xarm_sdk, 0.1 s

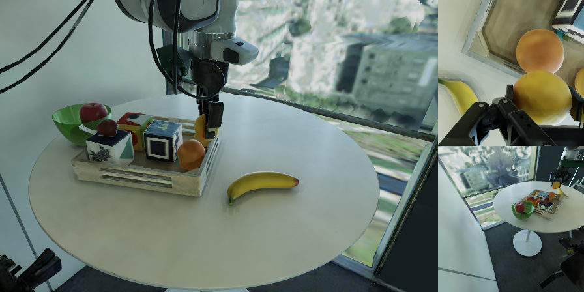R 622 -77 119, 4 8 -100, 64 77 8, 58. Camera 166 -416 398, 72 48 -50, 57 -82 3
arm.set_servo_cartesian([621.7, -76.7, 119.5, 175.1, -1.4, 140.5])
arm.set_gripper_position(567)

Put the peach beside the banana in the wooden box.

arm.set_servo_cartesian([558.5, -14.7, 120.0, 170.7, -2.9, 161.6])
arm.set_gripper_position(177)
